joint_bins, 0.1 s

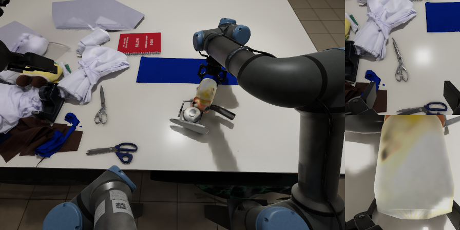R joints -75 -137 -65 -98 108 -152, 632 -187 57, -52 18 -83, 32 95 0, 84. L joints -45 -53 -110 -84 70 40, 375 362 444, 51 2 -86, -1 -100 -3, 87. Camera 68 -7 765, 47 2 -88, 2 -100 -1

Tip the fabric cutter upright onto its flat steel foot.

130 137 121 134 125 132 126 128 128 128 128 128 128 254
